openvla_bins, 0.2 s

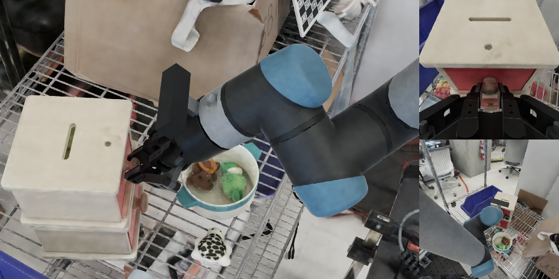R -99 36 848, -71 38 60, 5 -81 58, 22. Camera 877, 0 -58 -82

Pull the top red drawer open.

128 128 128 128 128 128 1
